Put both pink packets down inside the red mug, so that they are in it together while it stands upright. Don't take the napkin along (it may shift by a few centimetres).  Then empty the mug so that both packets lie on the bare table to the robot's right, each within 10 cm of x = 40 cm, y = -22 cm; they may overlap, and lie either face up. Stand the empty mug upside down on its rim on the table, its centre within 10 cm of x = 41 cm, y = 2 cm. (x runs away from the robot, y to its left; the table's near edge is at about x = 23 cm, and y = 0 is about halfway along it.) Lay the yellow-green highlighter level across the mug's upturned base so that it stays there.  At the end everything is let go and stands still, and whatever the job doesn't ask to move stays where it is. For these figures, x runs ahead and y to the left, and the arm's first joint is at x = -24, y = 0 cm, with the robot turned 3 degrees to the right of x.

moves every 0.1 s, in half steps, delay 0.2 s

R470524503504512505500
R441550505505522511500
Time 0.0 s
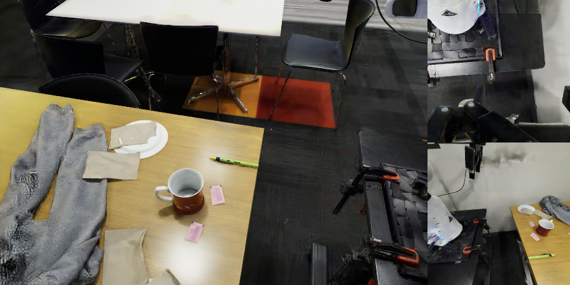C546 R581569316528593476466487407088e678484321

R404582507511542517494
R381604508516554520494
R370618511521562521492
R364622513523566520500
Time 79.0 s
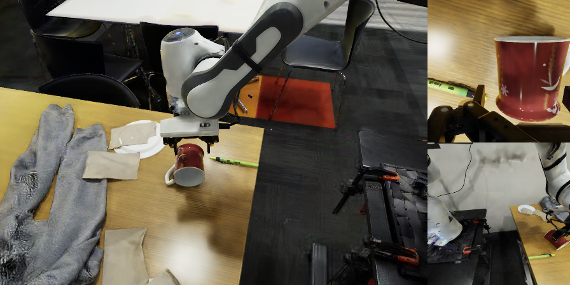C546 R483651386503600495400503495088e575519360

R468524482411498503500
R467540487431500506500
R469554493452502508500
R472556489471502508500
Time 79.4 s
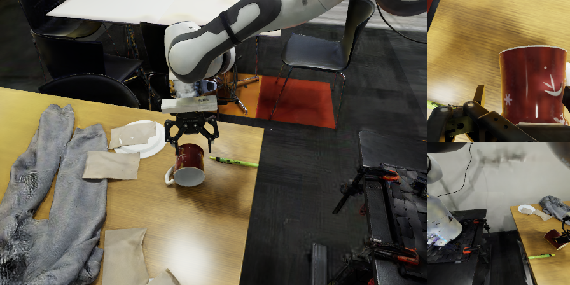C546 R484652384508588453400505493088e577535374

R479554485481500508500
R487542485487498506500
R492530488491498505500
R491514490491498505500
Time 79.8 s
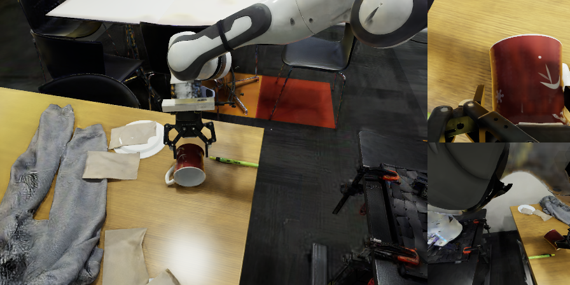C546 R482658384506581442400502494088e576549378

R490504493493498504500
R490500493493498504500
R490502493493498504500
R490504493493498504500
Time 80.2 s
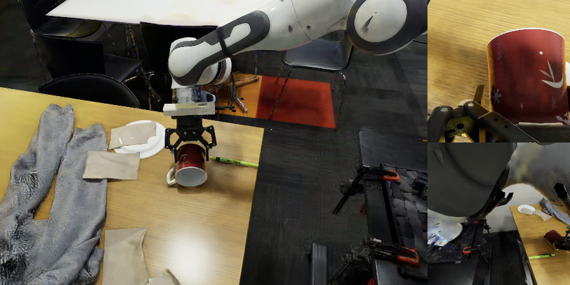C546 R482660384506580441400503494088e575552378

R492504494495500504500
R494502495e496506495
hold
hold
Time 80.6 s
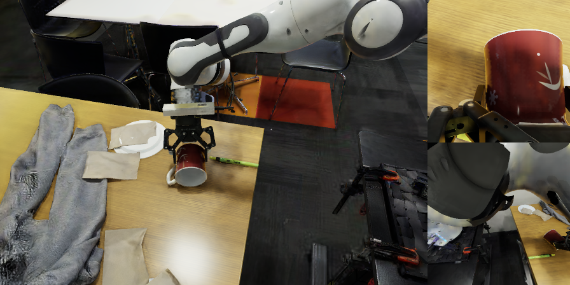C546 R481661383506579439400501492088e575554377

R503498503
R503498503
R503498503
R503498503
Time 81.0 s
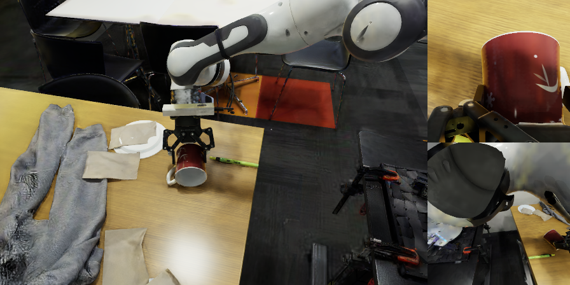C546 R481661382504578438400500493088e575555377

R503498503
R504498501
R504496499
R504496499
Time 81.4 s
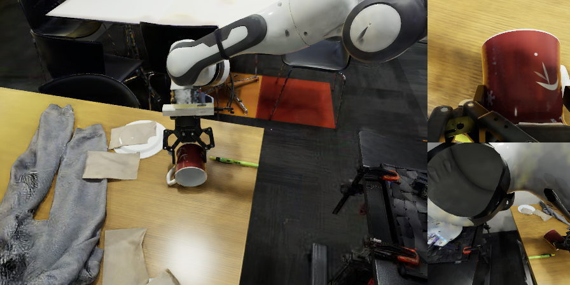C546 R481661383505579438400500493088e574555377

R504498499
R503500497
R505500496
R503500497
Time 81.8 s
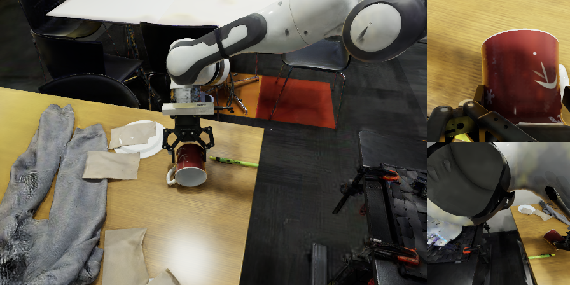C546 R480661383504579439400500493088e574554377

hold
hold
hold
hold
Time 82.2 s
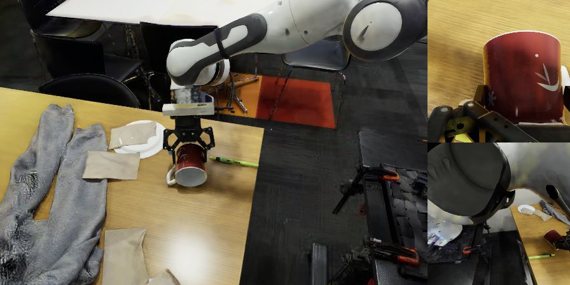C546 R481661382505579439400501493088e574554377

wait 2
R500500500500500500460
R500500500500500500460
R500500500500500500460
R500500500500500500460
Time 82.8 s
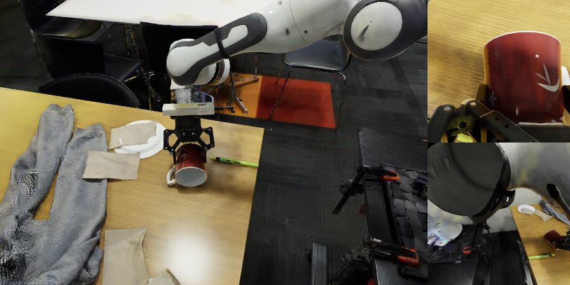C546 R481660382505579439400501493083e574554377

R503484510500502500460
R505466517500504500460
R515462558500510500490
R521460594501518502490
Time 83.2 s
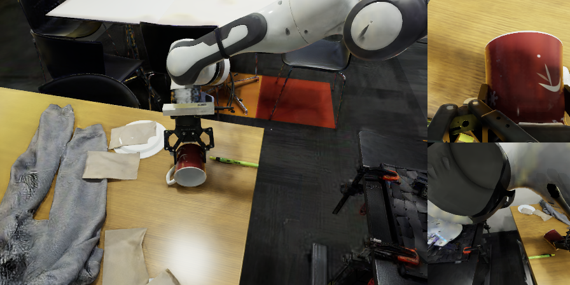C546 R481660382505579439400501493082e574554377

R532468622498524501490
R536476635496528501490
R536480635500528500490
R529482633506528500490
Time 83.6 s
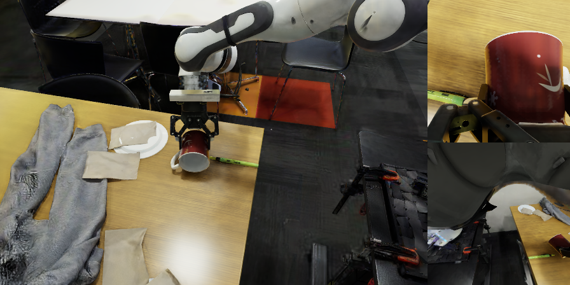C546 R485657396500580440400500500082e578551381

R517480614524524497490
R510476599542522494490
R499468561557516489490
R502458527564510483490
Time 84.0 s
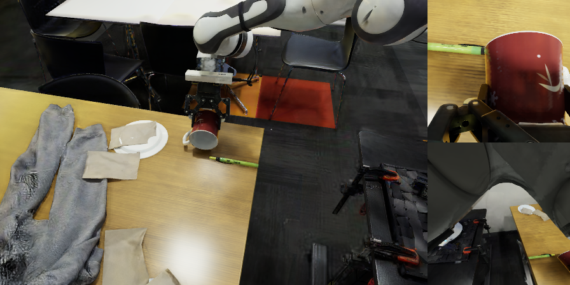C546 R491656418492584446401499513082e583550386

R506452498569504480490
R509450487571502479490e469356401
R514454485572502481490
R517456489570502484490
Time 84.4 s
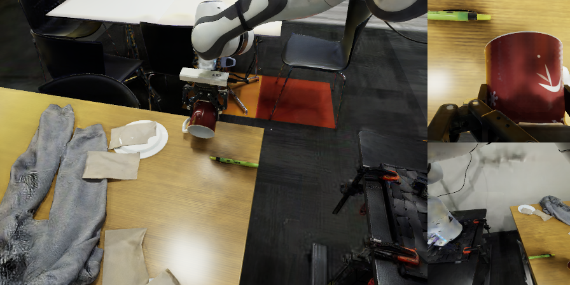C546 R490653426493595470402498518082e582537382

R516464491569502486490
R514470492569502486490
R508482483569502488490
R500490473569500488490
